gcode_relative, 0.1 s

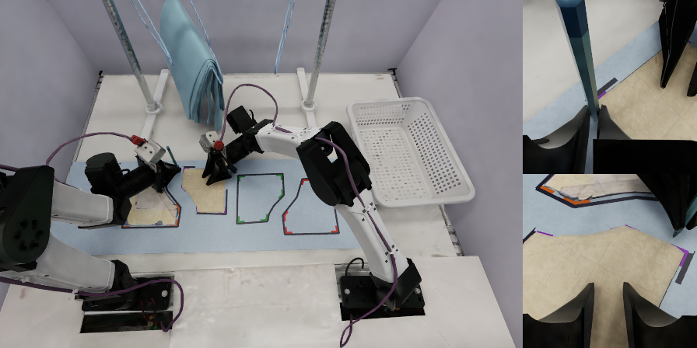R 308 147 22, -50 83 -26, 86 52 0, 24. L 330 236 41, 71 -62 -33, -65 -76 1, 7. Camera -10 7 692, 44 -3 -90, -1 -100 3

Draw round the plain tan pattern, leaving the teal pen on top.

T1 G91 G1 X0.0 Y0.0 Z0.0 A0.0 B0.0 C0.0 S24.1
T2 G91 G1 X-7.2 Y0.2 Z-1.3 A0.3 B0.6 C-0.2 S0.0
